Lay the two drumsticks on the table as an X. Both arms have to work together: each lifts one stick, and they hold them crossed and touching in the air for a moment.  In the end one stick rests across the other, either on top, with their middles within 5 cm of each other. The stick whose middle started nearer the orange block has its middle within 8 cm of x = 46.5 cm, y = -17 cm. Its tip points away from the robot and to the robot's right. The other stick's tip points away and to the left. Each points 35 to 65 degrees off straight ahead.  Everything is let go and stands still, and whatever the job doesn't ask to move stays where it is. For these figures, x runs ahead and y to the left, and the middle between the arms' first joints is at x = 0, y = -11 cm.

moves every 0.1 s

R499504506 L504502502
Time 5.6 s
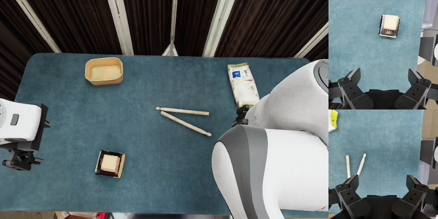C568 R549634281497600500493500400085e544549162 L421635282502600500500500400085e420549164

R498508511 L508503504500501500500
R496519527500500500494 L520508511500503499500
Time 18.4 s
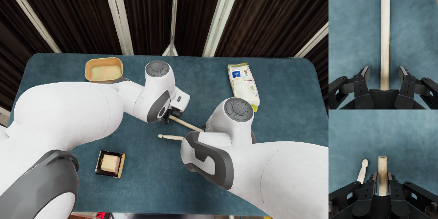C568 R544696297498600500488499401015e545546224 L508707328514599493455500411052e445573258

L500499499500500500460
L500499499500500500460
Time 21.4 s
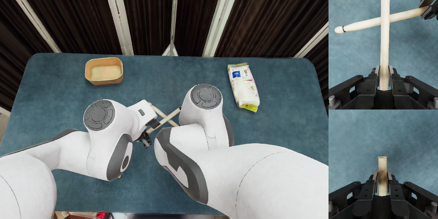C568 R522686302497600501435499424015e541544218 L484682301520597514558500419014e432545220

R497504502 L506512503502496499490
R497504501 L505511503502497499490
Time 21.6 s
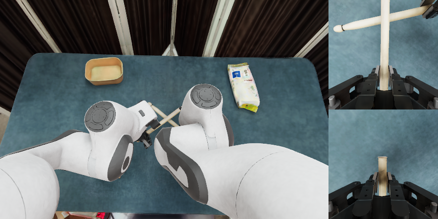C568 R522687302498600501435499424015e540544218 L484684301520597514559500419014e433545221

R497504501 L505510503502497499490
R497503501 L506508503502497499490
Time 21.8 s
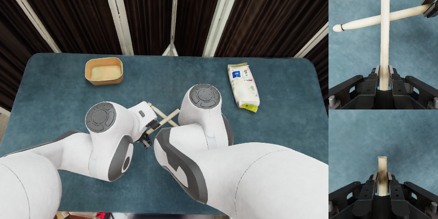C568 R522687302498600501435499424015e540545219 L484685301520597514559500419014e433546222

R498502501 L506507503502497498490
R499501501 L506507503502497498490
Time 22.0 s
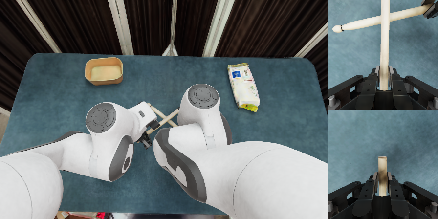C568 R522687302498600501435499424015e540545219 L484685301520597514560499420014e433546222

L506507503502498499490
L506506503
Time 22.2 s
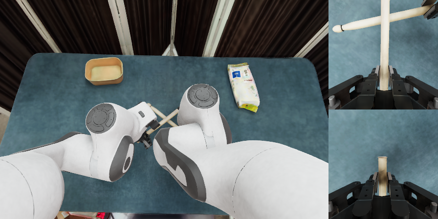C568 R521688302499600500435499424015e540545220 L484686301520597514560499420014e434546223

L506505502
L506505503
L506505503
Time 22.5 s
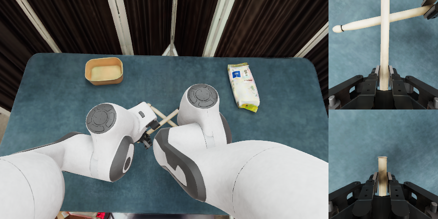C568 R521688302499600500435499424015e540545220 L484686301520597515560500420014e434546223

L506505503
L505504502
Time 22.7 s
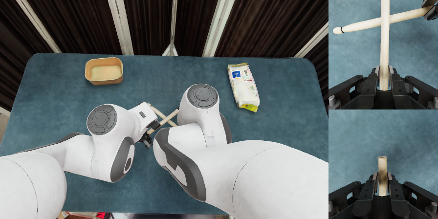C568 R521688302499600500435499424015e540545220 L485686301520597516560500420014e434547224

L503504501
L502503500
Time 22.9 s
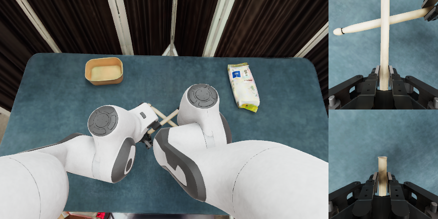C568 R521688302499600500435499424015e540545220 L485687302521596517560501420014e434547224

L501502500
hold
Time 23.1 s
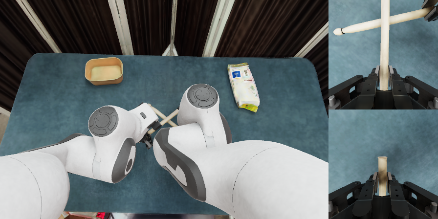C568 R521688302499600500435499424015e540545220 L485687302521596517561501420014e435547224

hold
hold
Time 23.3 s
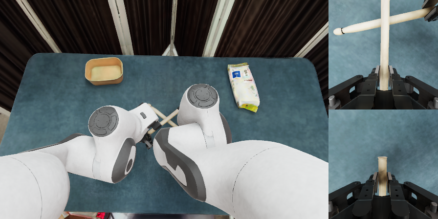C568 R521688302499600500435499424015e540545220 L485687302521596517561501421014e435547224

hold
L500502500
hold
L500502500
R500506500 L500505500
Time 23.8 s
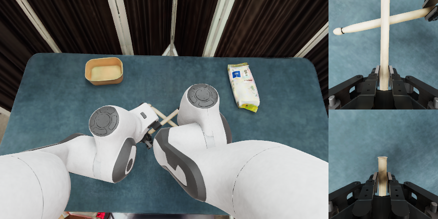C568 R522688302499600501435499424015e540545220 L485687302521596516561500421014e435547225

R500513500 L500507500
R500525500501500501490 L500518500
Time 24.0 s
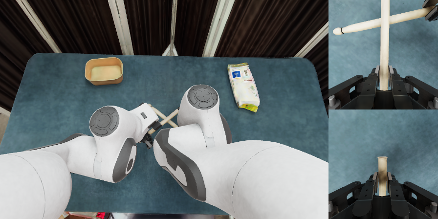C568 R521689302498600501435500424015e540545221 L485688302520597516561501421014e435548226

R500535500 L500526499
R500532499 L500524499
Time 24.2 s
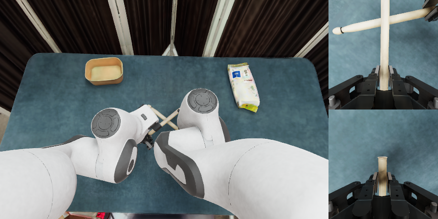C568 R521692302498600502435500424015e540546223 L485692301520597516562501421014e436549229

R501533499 L500525500
R501530501500500501490 L500522502
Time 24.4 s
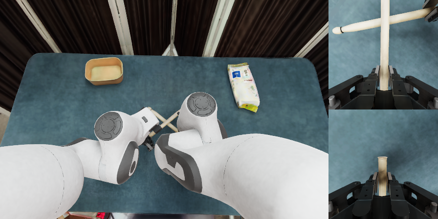C568 R521696302498600502435500424015e539547227 L485696301520597516562500422014e438551232

R500528502 L500520503
R500522502 L499514503
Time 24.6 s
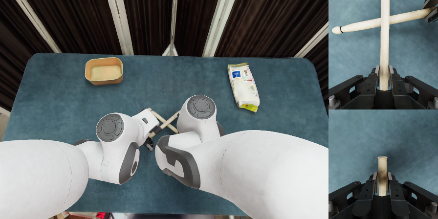C568 R521700302497600503435500424015e539549230 L485699301520597516562500422014e439552235

R501519501 L499512503
R501517502 L499510503
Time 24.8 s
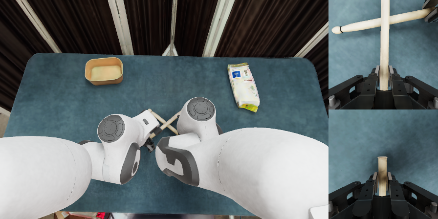C568 R521702301497600503435500424015e539550232 L486701301520597516562500422014e439553237

R501515502 L499509503
R500514502 L499508503
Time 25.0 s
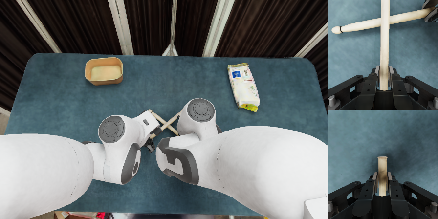C568 R522703301497600503435500424015e539550233 L486703301520597516562500422014e439554238

R500513502 L498508503
R499513503500500501490 L498508503
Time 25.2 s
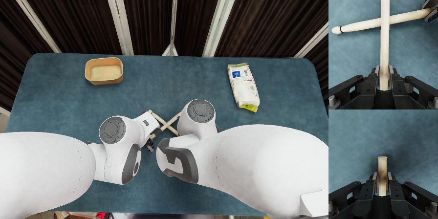C568 R522704301497600503435500424015e539551235 L486704301520597516562500422014e440555239

R499511503 L498507504
R499509503 L498505503
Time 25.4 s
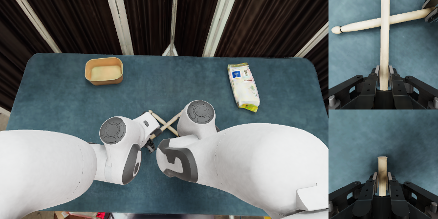C568 R522705301496600503435500424015e539551235 L486705301520597516562500422014e440556241

R500507502 L498503503
R499506502 L498501503
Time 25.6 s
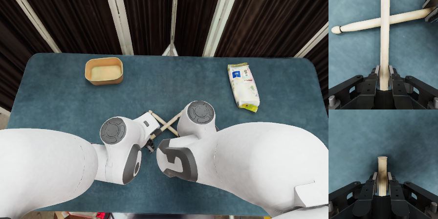C568 R522706301496600503435500424015e539552236 L486706301520597516562500422014e440556241

R499504502 L498500503
R499503502 L497499502
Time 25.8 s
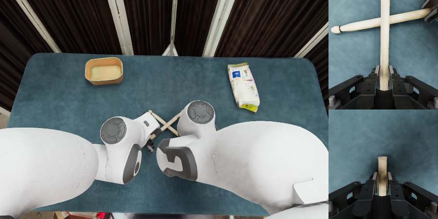C568 R522706302496600504435500424015e539552237 L486706301520597516562500422014e440556242

R500503501 L497498502
R500503499 L497498502
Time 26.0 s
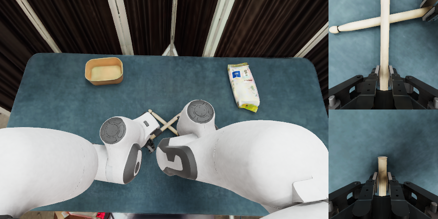C568 R521706303496600504435500424015e539552237 L486706301520597516561500421014e440556242

R501503498 L498499502
R501503497 L498499502
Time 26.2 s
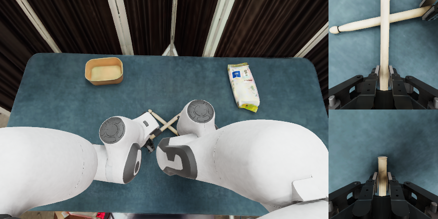C568 R521706303496600504435500424015e539552237 L485706301520597516561500421014e440556242

R501502497 L499499502
R501501498 L500498501
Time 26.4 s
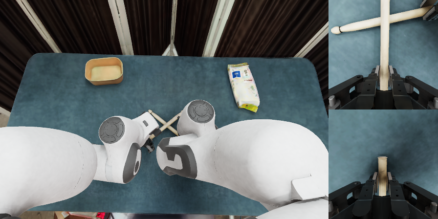C568 R521707302496600503435500424015e539552237 L485706301520597516561500420014e439556242

L500498501
hold
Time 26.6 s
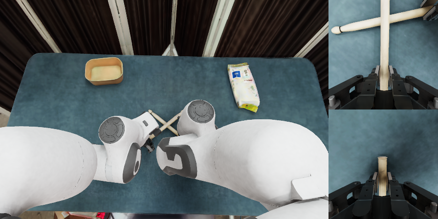C568 R521707302496600503435500424015e539552237 L485706301520597516561500421014e439556242

hold
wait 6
R500500498500500499526 L500499499500500500528
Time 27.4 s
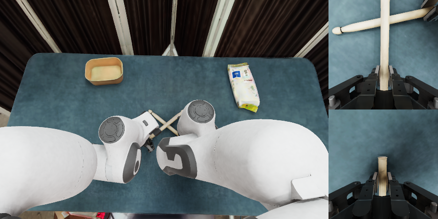C568 R521707302496600503435500424015e539553237 L485706302521597516561500421014e439556242

R500500498500500499526 L500499499500500500528
R500500499500500499526 L500499499500500500527
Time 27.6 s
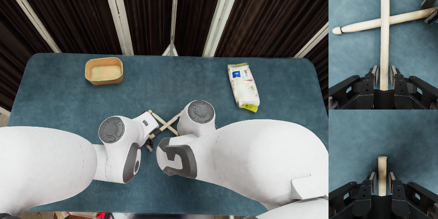C568 R522707302496600503435500424029e539553237 L485706302521597516561500421028e439556242

R500500500500500500517 L500499499500500500519
R500499501500500500508 L500499499500500500510
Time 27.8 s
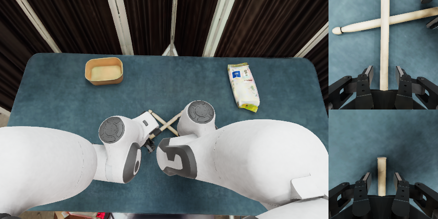C568 R522707302496600503435499424042e539553238 L485706302521597516561500421042e439556242

hold
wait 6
R500490501500500500506 L499490499500499500506
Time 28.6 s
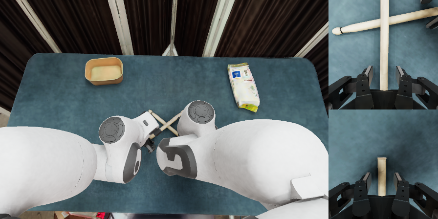C568 R522707302496600503435499424042e539552237 L485705302521596516561500421043e439556242

R500481500500500500506 L499481499500499500506
R502463498500500500509 L497465497500500500509
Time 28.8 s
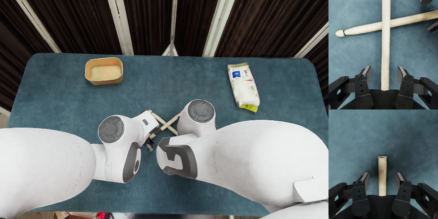C568 R522705302496600503435499424048e539552236 L486703303521596518561501421048e439555240

R504448496500500500505 L494451492499500500505
R508438491500500500510 L489442487498499500508
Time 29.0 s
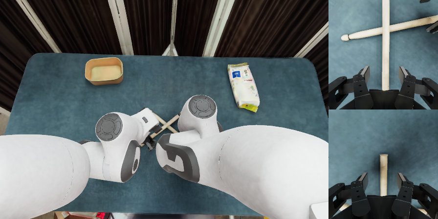C568 R522699303496600502435499424053e540549230 L486697303522596518560501420053e437552235

R512434486501500500505 L484437483498499501505
R514443482501500500507 L482445481498499501506
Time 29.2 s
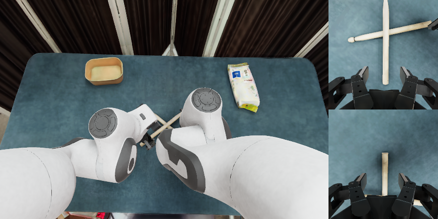C568 R523690303497600503435500424058e540546222 L485688302522596518560501420058e435548226

R514454480 L481456480
R511472482 L485474482
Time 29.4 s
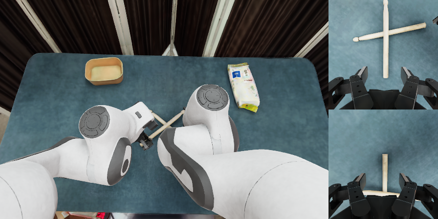C568 R525683301497600503435500424060e541543214 L483681301522596518560501420060e432545218

R507486486 L489488486497499501500
R505496489 L493497489497499501500
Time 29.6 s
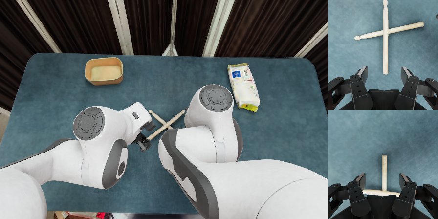C568 R526680300497600504435501424060e542543210 L481679299522596519560502420060e431544214

R503500492 L496501492497498501500
R503501493 L497502494497498501500
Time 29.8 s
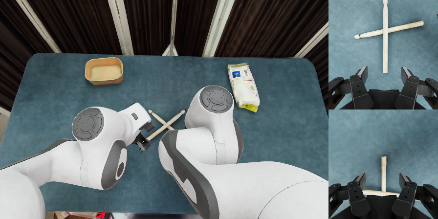C568 R526681299497600503435501424060e542542210 L481679299522596518561501420060e431543214

R502500495 L498502495497499501500
R502500496 L498501496
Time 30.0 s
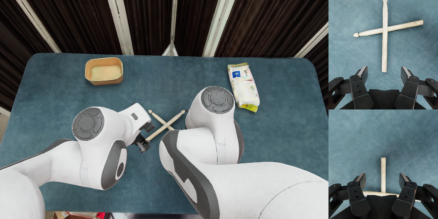C568 R526681299497600503435500424060e542542210 L481679298521596517561500421060e431543214

R501499497 L499500498
R500498498
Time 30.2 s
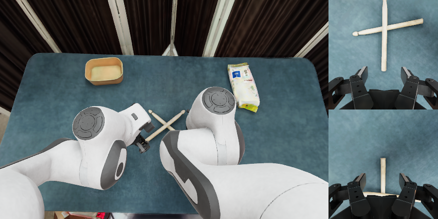C568 R526681298496600503435500424060e542542209 L480679298521596516561500421060e430543214

hold
hold
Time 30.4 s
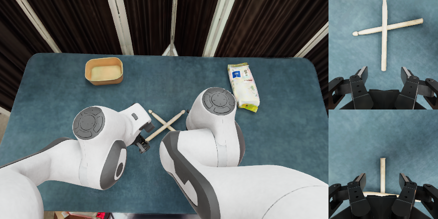C568 R526681298496600503435500424060e542542209 L480679298521597516561500421060e430543214

hold
hold
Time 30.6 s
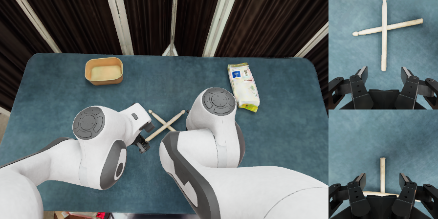C568 R526680298496600503435500424060e542542208 L480679298521597516561500421060e430543213

hold
hold
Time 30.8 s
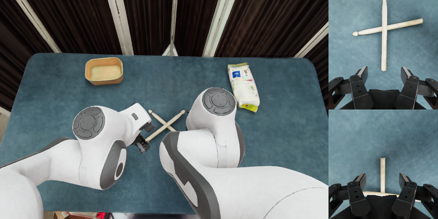C568 R526680298496600503435500424060e542542208 L480679298521597516561500421060e430543213

hold
hold
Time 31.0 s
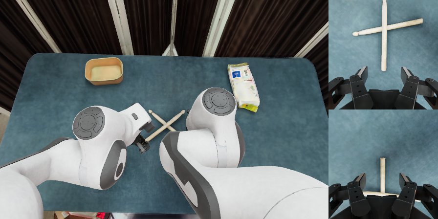C568 R526680298496600503435500424060e542542208 L480679298521597516561500421060e430543213

hold
hold
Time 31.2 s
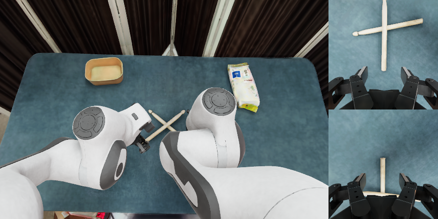C568 R526680298496600503435500424060e542542208 L480679298521597516561500421060e430543213

hold
hold
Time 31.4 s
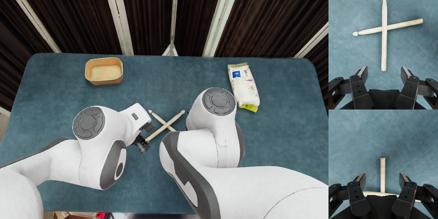C568 R526680298496600503435500424060e542542208 L480679298521597516561500421060e430543213

hold
hold
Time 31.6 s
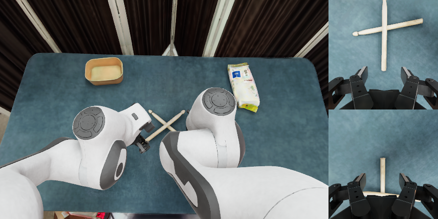C568 R526680298496600503435500424060e542542208 L480679298521597516561500421060e430543213

done
